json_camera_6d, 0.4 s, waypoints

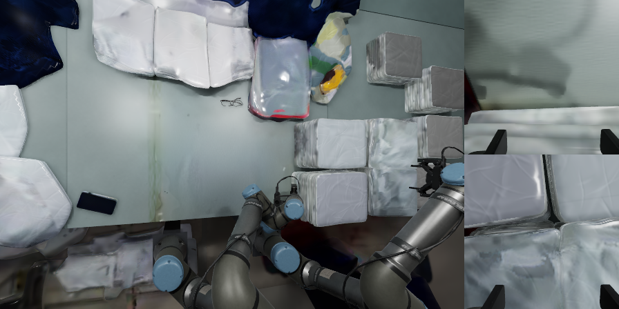R 761 95 895, -24 1 97, 11 -99 4, 87. L 327 227 1127, 25 2 97, 2 -100 1, 88. Camera 1081, 23 -1 -97
{"right": {"position": [0.761, 0.095, 0.895], "rotation": [-0.965, -0.119, -0.234, 0.112, -0.993, 0.042], "gripper": 0.087}, "left": {"position": [0.327, 0.227, 1.127], "rotation": [-0.968, -0.016, 0.249, 0.020, -1.000, 0.013], "gripper": 0.088}}

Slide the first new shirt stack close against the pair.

{"right": {"position": [0.761, 0.095, 0.895], "rotation": [-0.965, -0.119, -0.234, 0.112, -0.993, 0.043], "gripper": 0.088}, "left": {"position": [0.332, 0.228, 1.128], "rotation": [-0.968, -0.017, 0.249, 0.021, -1.000, 0.015], "gripper": 0.088}}
